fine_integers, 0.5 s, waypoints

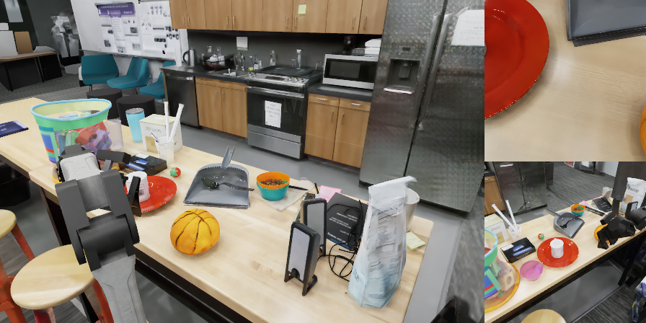R 272 314 117, 75 4 -66, 9 -99 5, 74. Camera -201 -324 612, 79 44 -44, 47 -88 -3
27161,31369,11725,28497,1610,12979,7361

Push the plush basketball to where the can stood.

27291,21557,6235,25087,-7911,12040,7392
